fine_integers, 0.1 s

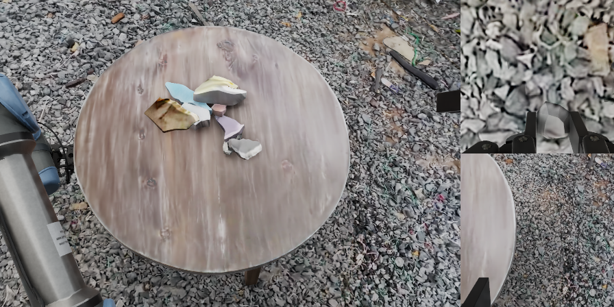R 374 -383 855, 48 1 -88, 0 -100 -1, 88. L 583 464 89, 1 0 -100, -100 -3 -1, 26. Camera 15 18 1409, 45 -6 -89, -3 -100 6
37449,-38327,85510,-30391,-11,-7679,8758,58280,46393,8861,-22544,21818,-122,2573

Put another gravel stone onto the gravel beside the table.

37450,-38327,85512,-30391,-11,-7680,8760,55470,46093,4965,-22602,21874,-12,48
